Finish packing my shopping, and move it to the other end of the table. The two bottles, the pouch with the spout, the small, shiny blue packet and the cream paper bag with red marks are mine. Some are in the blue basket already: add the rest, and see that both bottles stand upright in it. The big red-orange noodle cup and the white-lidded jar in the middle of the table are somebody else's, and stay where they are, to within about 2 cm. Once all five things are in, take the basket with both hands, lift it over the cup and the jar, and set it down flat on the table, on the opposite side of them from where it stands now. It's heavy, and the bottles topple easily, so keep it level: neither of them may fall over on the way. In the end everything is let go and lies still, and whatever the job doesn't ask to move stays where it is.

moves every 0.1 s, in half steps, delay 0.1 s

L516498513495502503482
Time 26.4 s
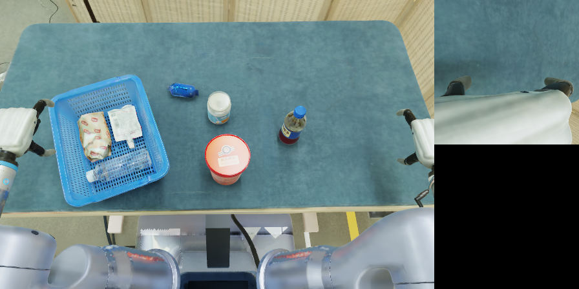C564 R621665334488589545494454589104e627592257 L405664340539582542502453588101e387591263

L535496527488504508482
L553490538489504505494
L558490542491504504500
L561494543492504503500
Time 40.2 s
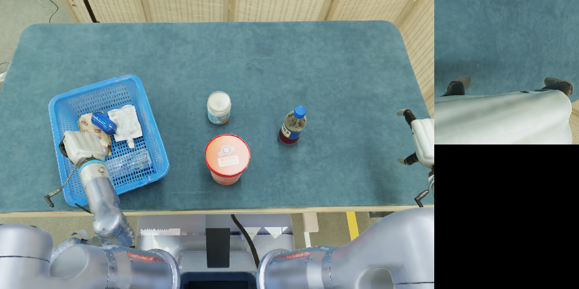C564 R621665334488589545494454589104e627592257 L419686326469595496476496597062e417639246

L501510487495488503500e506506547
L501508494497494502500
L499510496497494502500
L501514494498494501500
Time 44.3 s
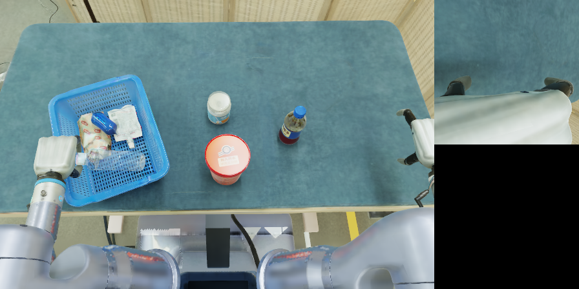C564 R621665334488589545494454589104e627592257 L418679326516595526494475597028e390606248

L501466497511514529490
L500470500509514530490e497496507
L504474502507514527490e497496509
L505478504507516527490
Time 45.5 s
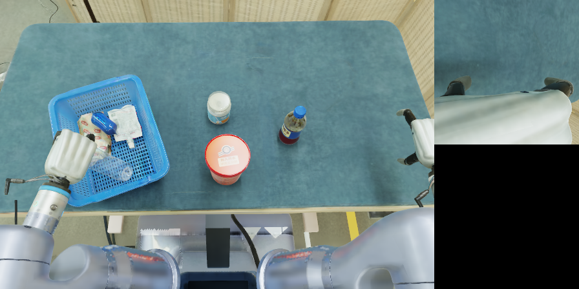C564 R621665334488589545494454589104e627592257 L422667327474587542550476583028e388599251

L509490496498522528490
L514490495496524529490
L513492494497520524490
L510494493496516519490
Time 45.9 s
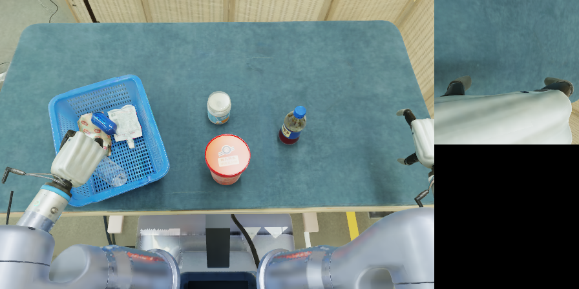C564 R621665334488589545494454589104e627592257 L425665326464581546567488574028e387593254

L505496497498508511490
L504498495497508509490
L505496494496510512490
L504498495497506509490
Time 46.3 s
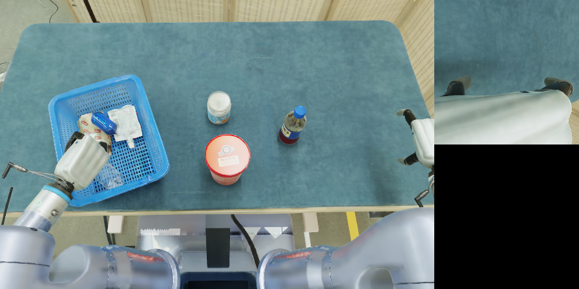C564 R621665334488589545494454589104e627592257 L427665325460579547573496568028e387590255

L502498496499504506490
hold
hold
hold
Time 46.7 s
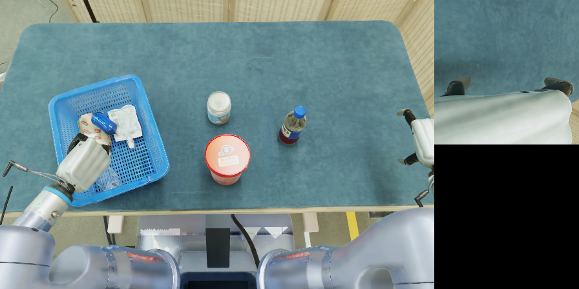C564 R621665334488589545494454589104e627592257 L427665324459578548575500566028e387588256

hold
L504498495503500505490
L509498489507500507490
L516500484509498503490
L513502486509498503490
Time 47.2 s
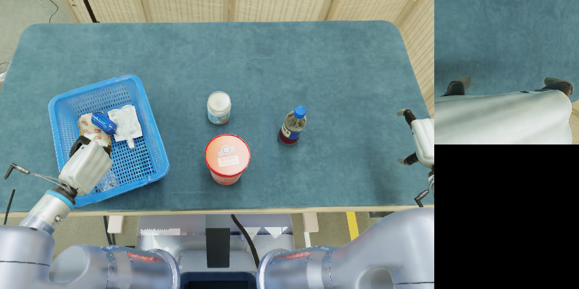C564 R621665334488589545494454589104e627592257 L428665322455574550575501566028e387591254

L511502488508498502490
L511502488507500503490
L511504488507500503490
L509504489507500503490
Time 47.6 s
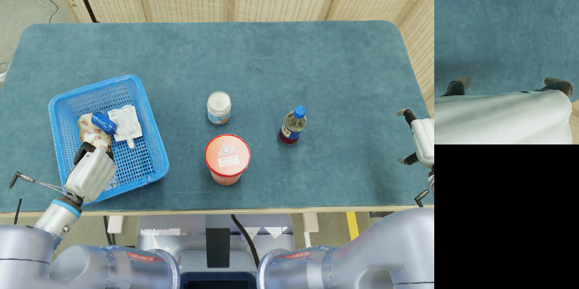C564 R621665334488589545494454589104e627592257 L430665320453569555575500566028e388596250

L507504493
L505504494501498502490
L504504495
L502504496
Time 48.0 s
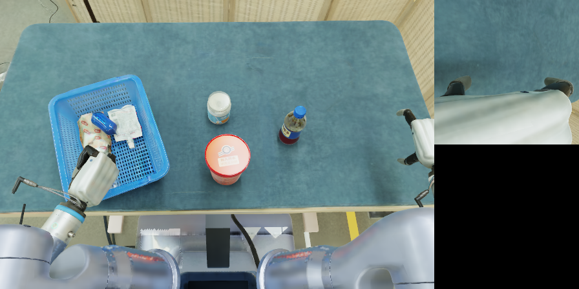C564 R621665334488589545494454589104e627592257 L431665319451566557575499566028e388599248

hold
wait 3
L502502499499500498535
L502502499499500498535
L500502500500502500522
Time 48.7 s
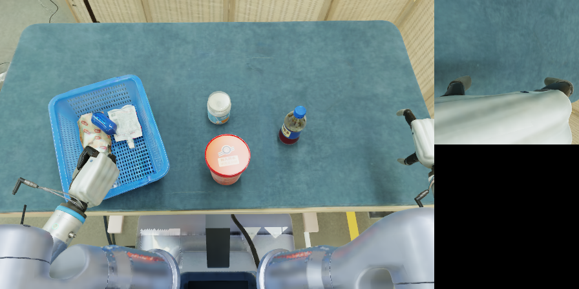C564 R621665334488589545494454589104e627592257 L431665319451567556575499566039e388600248

L499498503503500501506
L499496503
hold
hold
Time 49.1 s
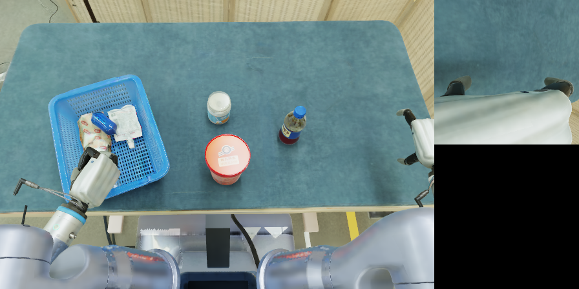C564 R621665334488589545494454589104e627591257 L431666318451567556575499566050e388599248

R497498502497492499472 L497476502499502498500
R495494506494484499472 L494452502
R484482516492474496491 L479450505495506493500
R473474524490468492500 L464458508492510488500
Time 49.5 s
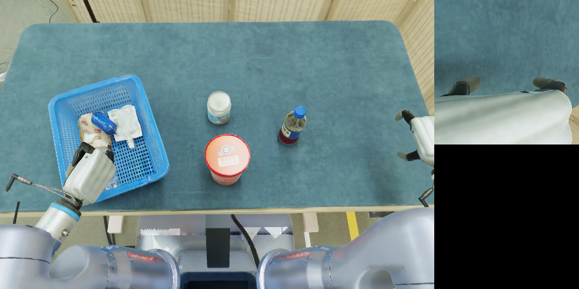C564 R620664336484590542488456589076e627588259 L430660319454569556576497566050e387592249

R463468531493466490500 L446464513492514491500
R457470532494466492500 L441470514490516490500
R450474530493466493500 L438476516490516492500
R446478528493466493500 L441478517490514492500
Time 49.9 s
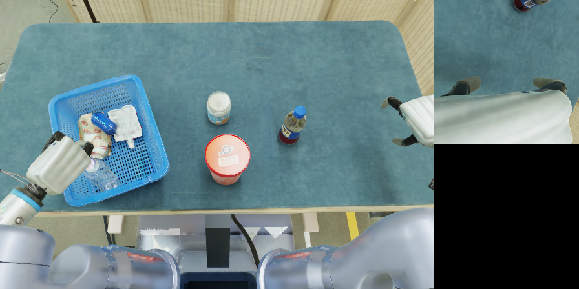C564 R611658342479592533465462585076e625579266 L421654321469579552580492559050e388575256

R445482526494466492500 L441482517489512491500
R444484524494466492500 L441486517489510491500
R440486522493464493500 L441492517487510492500
R440488522493464490500 L445496516484508491500
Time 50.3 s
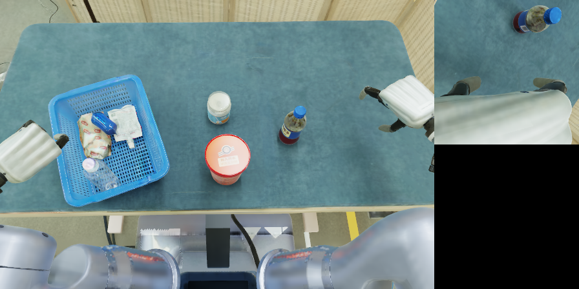C564 R599654347476594523443468576076e622573274 L410651323482587545583489554050e390567262

R442492521493464490500 L447498518485506493500
R440492519494464492500 L448500516483504493500
R440496519495464489500 L451506514481504494500
R437498517493464490500 L454510515482504495500
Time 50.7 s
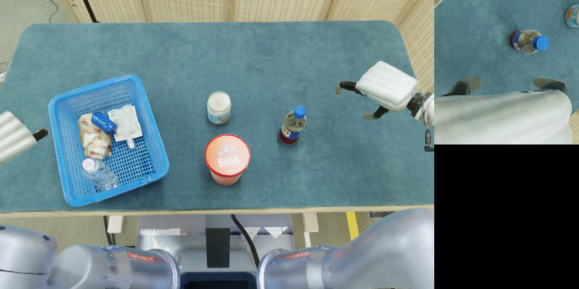C564 R587652351477597512424475560076e618570282 L399651326491594533584490554050e390567266

R438500519493464490500 L465516512482504498500
R438504516495464489500 L471518511481504501500
R437510514494464487500 L479518508481504501500
R440516512493468486500 L483516507484504501500
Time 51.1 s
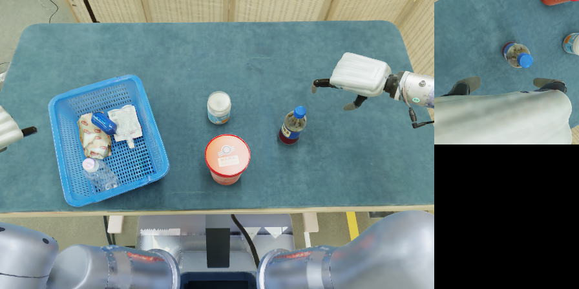C564 R574652355483598501410484540076e612570292 L392654328494598518584495554050e390570270

R463510506496480491500 L492510506491504501500
R473514504496484491500 L497508502496502501500
R473522504495484489500 L500508500494502499500
R469520504495484489500 L498508501
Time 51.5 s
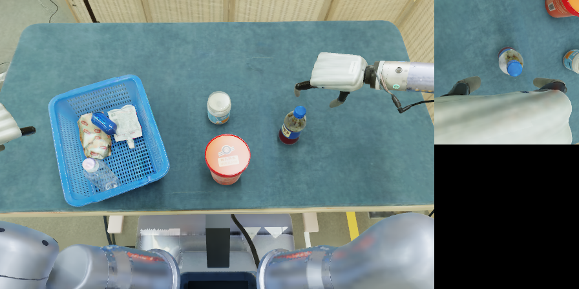C564 R566655357490599495404492526076e606571299 L390656329494599511585499553050e391572272

R481516504496490491500 L498504501497502499500
R490516502498494494500 L500504500
R493518500 L500504500
R496518501498498497500 L502504499497502499500
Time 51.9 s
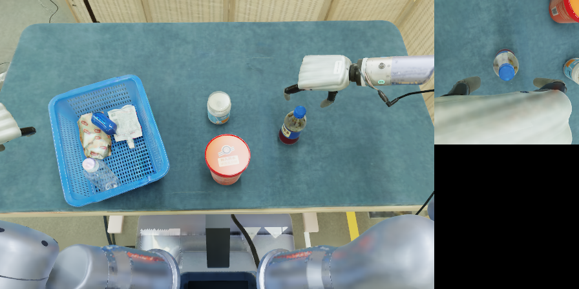C564 R562658357496600493402497520076e602573303 L390657329495599510585499553050e391573273

R496514501 L502504499
R496514501499496498500
R496516501499496498500 L500504500497500499500
R496512498
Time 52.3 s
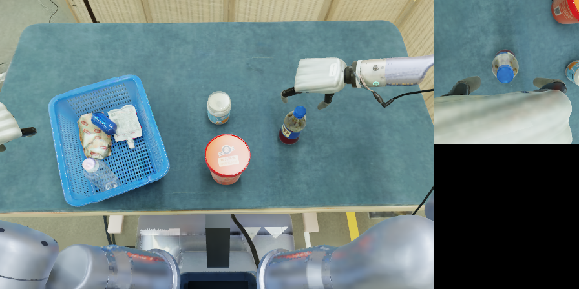C564 R561661358497600492402499518076e601575304 L390657329495600508585500552050e391574274

R499504498
hold
hold
hold
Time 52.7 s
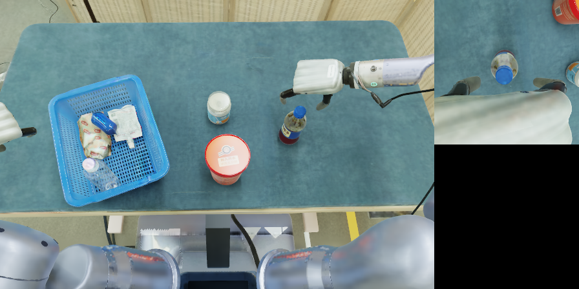C564 R561662357498600492402499518076e602576304 L390658329495600508585500552050e391574274

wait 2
Re521506485
Re542520469
R503500505e549532461
R505500504
R514506503
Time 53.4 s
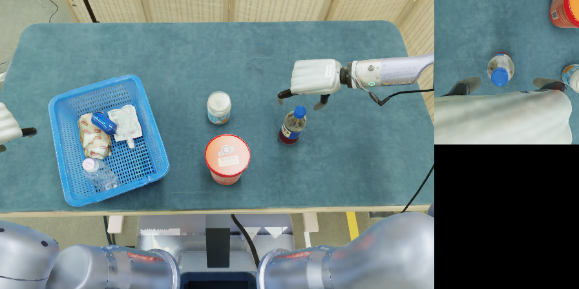C564 R559661357497600492401498515076e606579300 L390658329495600508585500552050e391574274

R522510500495508496500
R517508500498506497500
R511502502
R504498502
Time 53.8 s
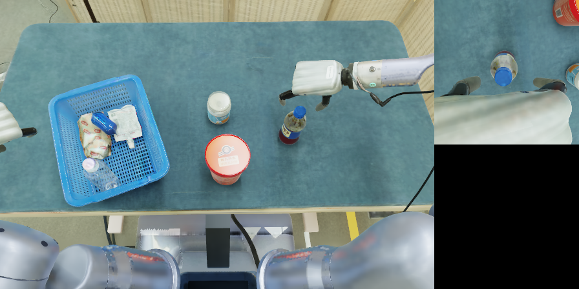C564 R561662357498600492401500517076e608580299 L390658329495600508585500552050e391574274

hold
hold
hold
hold
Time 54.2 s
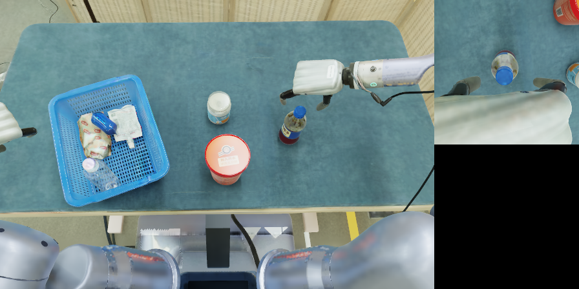C564 R561662357498600492401500517076e608580299 L390658329495600508585500552050e391574274

hold
R499516498
R499532498
R500542500
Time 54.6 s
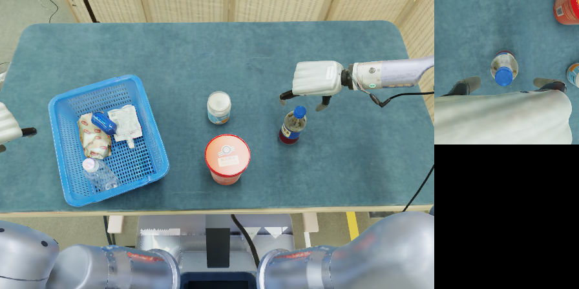C564 R561664357498600492401500517076e608582299 L390658329495600508585500552050e391574274

R500542500
R501536497
R501528497
R501516497500500500460e491506508
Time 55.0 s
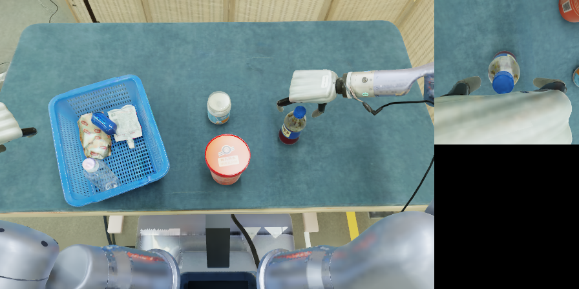C564 R561672358498600492402500517076e607587300 L390658329495600508585500552050e391574274

R499506496500500500460e493496507
R498498497498500501460
R500498500500498500469
R498498501500498500478
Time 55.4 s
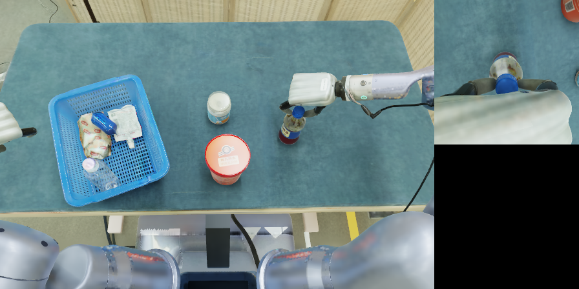C564 R561673357498600492402500518029e606588301 L390658329495600508585500552050e391574274

R497498499500500500478
R499498498500500500478
R501486502
R501472502
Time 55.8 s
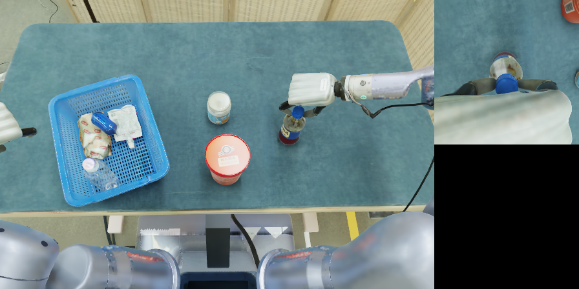C564 R561673357499600492402500517029e606587301 L390658329495600508585500552050e391574274

R498456501
R497450502
R498452504
R498456504
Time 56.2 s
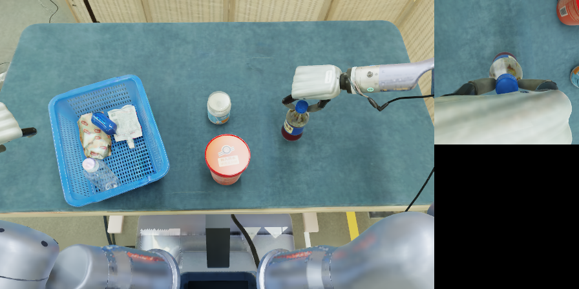C564 R561665357499600491401500517029e607581300 L390658329495600508585500552050e391574274

R498474504
R497488502
R494496499
R498498501
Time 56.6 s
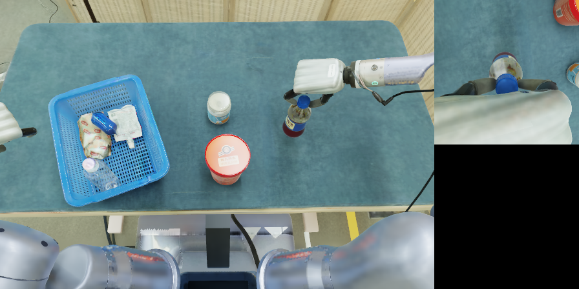C564 R561661357499600492402500517029e607577299 L390658329495600508585500552050e391574274

R498498501
R497498502
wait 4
R491478501500498500490
R481456501500494500490
R462450505500492500490
R449456504500490500490
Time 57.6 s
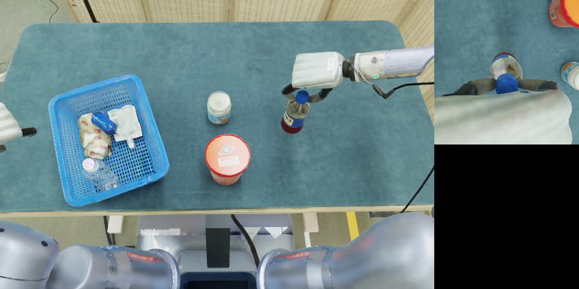C564 R558655357499600491401500515029e606574300 L390658329495600508585500552051e391574274

R442462504500490500490
R442466504502492499490
R438468502502494499490
R438468502500496500490
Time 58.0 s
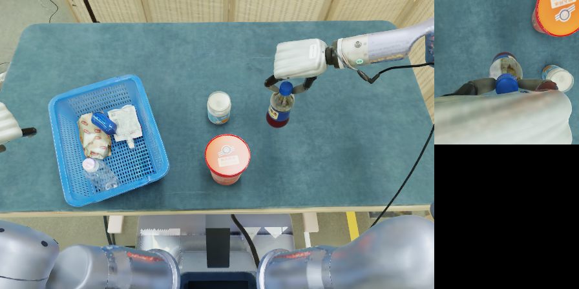C564 R546647358499600491400500509029e601568302 L390658329495600508585500552051e391574274

R437470504500496500490
R436472503
R435474501502496499490
R435474501
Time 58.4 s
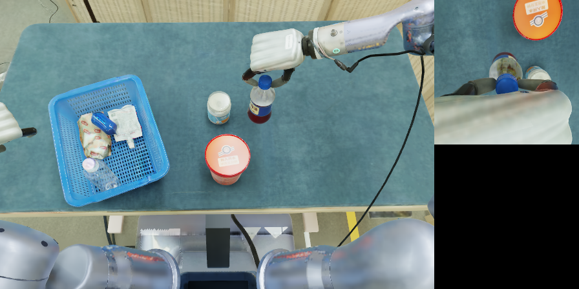C564 R533641358499600490400500507029e596563303 L390658329495600508585500552051e391574274

R435474501
R434476500
R434480497503498501490
R433480495
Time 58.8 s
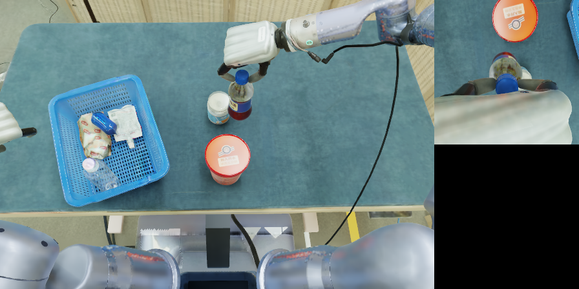C564 R519636357500600491400500505029e591559305 L390658329495600508585500552051e391574274

R433484495
R431486495
R431490492500498500490
R432490489
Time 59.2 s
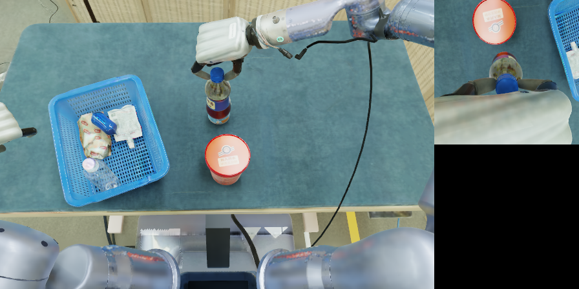C564 R505633356499600491400500505029e584557307 L390658329495600508585500552051e391574274

R432494486
R431496485
R430500483500498500490
R433504483
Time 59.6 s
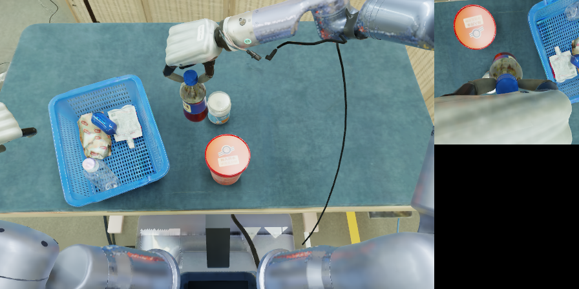C564 R491632352499600491400500504029e577556309 L390658329495600508585500552051e391574274

R434508482
R435508480502498499490
R434512475
R434514475
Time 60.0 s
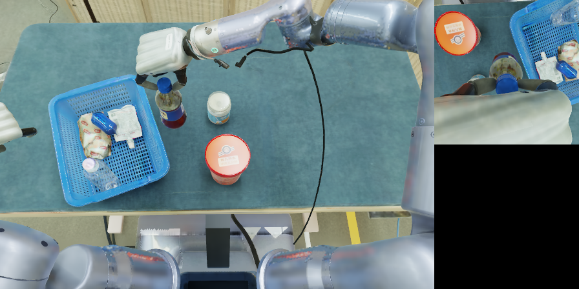C564 R477633348500600491400500502029e568557311 L390658329495600508585500552051e391574274

R437518476
R439520474
R440524473500498500490
R440526476
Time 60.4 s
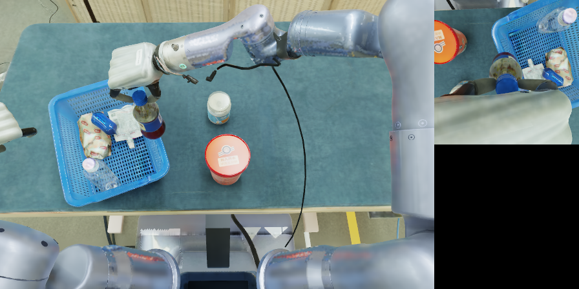C564 R464637342500600491400500502029e559559312 L390658329495600508585500552051e391574274

R442530477
R444532476
R447538476500498500490
R451542478
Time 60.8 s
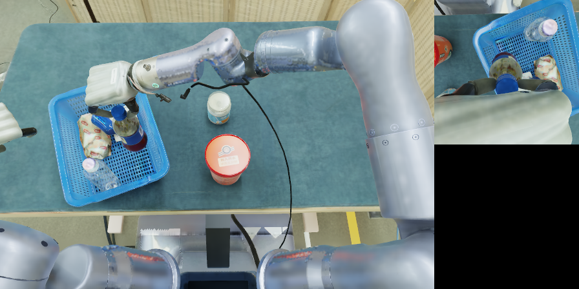C564 R452644337500600491400500501029e550565313 L390658329495600508585500552051e391574274

R460552481
R465558485
R479564490
R489562498
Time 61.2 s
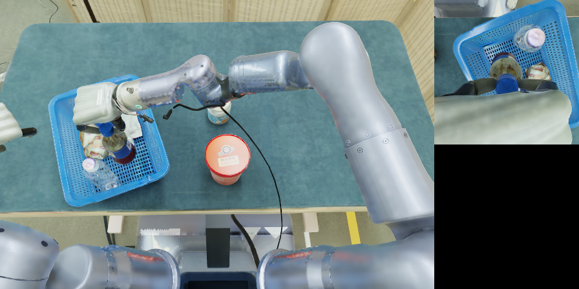C564 R444654332500600491400500500029e544575314 L390658329495600508585500552051e391574274

R497544502
R498534504
R498532504
R501532502
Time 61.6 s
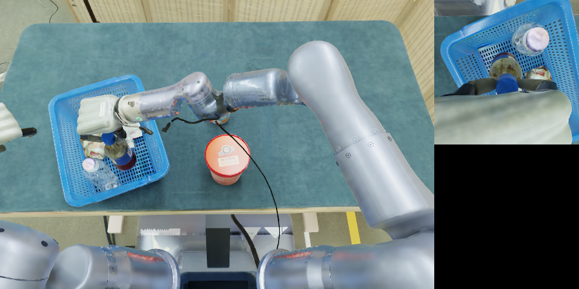C564 R442663332500600491400500500029e542584314 L390658329495600508585500552051e391574274

R501526502
R501518504
R501516504
R501514504
